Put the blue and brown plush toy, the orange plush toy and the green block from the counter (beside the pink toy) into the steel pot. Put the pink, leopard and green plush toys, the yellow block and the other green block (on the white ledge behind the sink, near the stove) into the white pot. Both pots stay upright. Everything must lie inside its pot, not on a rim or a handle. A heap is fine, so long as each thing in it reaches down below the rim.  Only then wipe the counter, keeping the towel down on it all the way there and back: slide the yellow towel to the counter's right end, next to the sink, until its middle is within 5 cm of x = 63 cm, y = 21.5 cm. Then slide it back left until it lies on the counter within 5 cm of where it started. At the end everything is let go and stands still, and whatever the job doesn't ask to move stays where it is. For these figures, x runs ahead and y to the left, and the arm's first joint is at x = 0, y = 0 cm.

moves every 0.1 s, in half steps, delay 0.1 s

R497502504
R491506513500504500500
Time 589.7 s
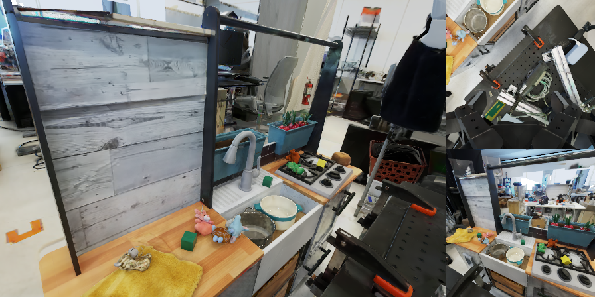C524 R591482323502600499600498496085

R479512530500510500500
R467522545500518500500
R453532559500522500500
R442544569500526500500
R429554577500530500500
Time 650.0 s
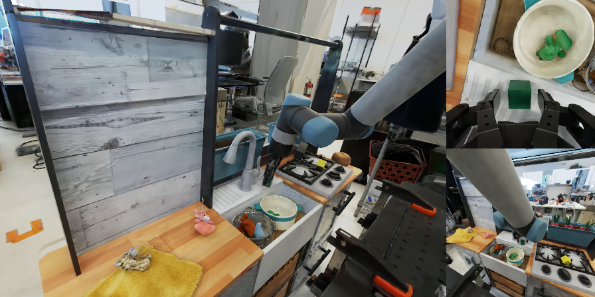C524 R550603418488599507453501412036

R501506497498500501464
R501506497498500501473
R503504496500500500473
R503502496500500500473
R503502496
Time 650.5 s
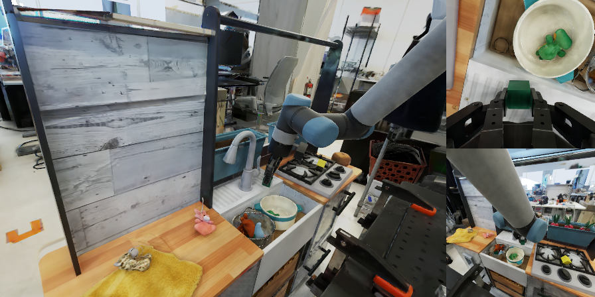C524 R550603418488599507454500411028

R503492496
R505482496
R507468496
R507464496
R515454481487488497490
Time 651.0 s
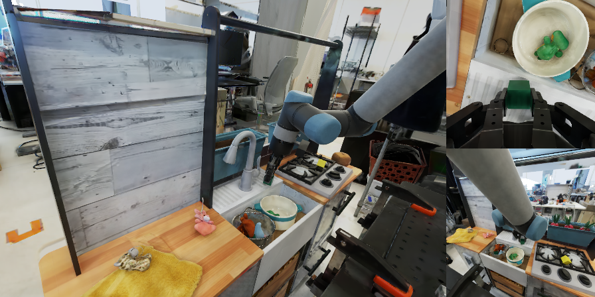C524 R551599417488599507453500411028

R523448464476478496490
R533442450468468494490
R536440447469468495490
R525460465480480496490
R512480488491492500490
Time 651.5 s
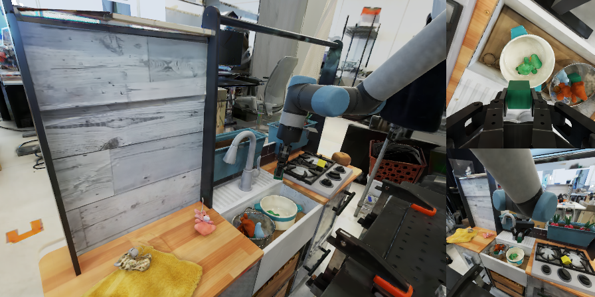C524 R557588407493598484472482406027

R502498504
hold
hold
hold
R516540479497496499490
R541614433487488497490
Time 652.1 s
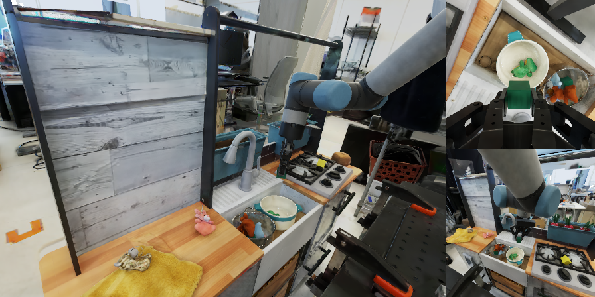C524 R557588407492598483472482406027

R552644410483484497490
R535598436488490499490
R513532476
R503504496
hold
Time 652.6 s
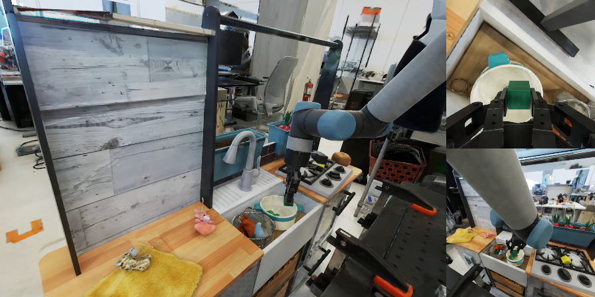C524 R564606396495597476478476405027

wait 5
R500512500
R500524500
R500532500
R500532500
R500532500
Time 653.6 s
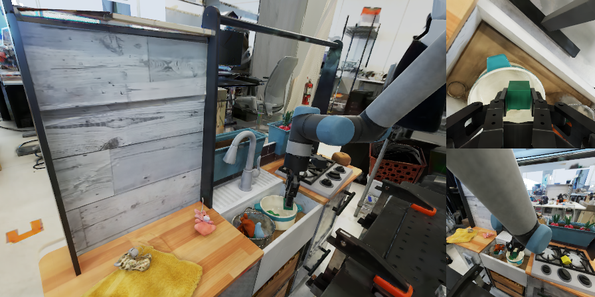C524 R564610395495597476478475406027

R501532502
R501532502
R499530503
R499526503
R499522503
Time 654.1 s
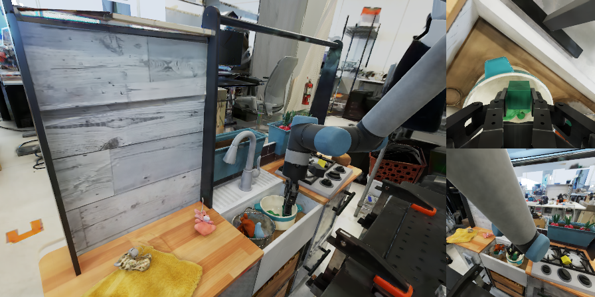C524 R564618395495597476478475406027

R499516503
R499514503
R498508505500500500514
R497504504500500500507
R499498503500500500507
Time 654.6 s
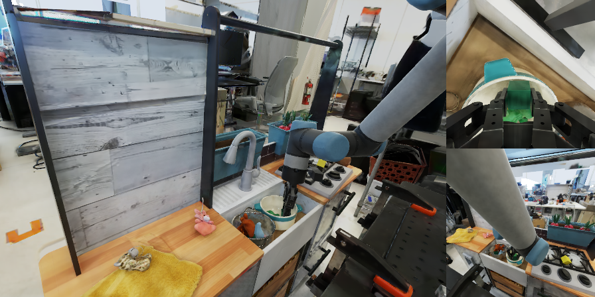C524 R564621395495597476478475406033

hold
R499484503
R497470504
R499448503
R498436501
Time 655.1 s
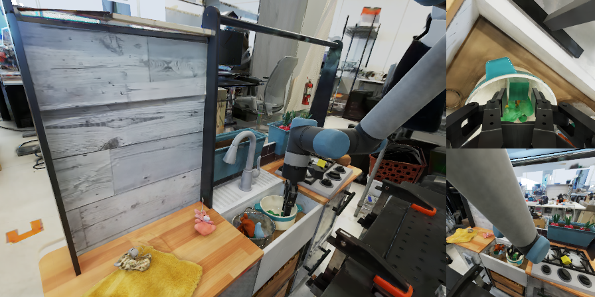C524 R564617395495597476478475406034

R512430516506484499500
R526436530512468501500
R542440544516456501518
R544440549514456502518
R530458534509472500517
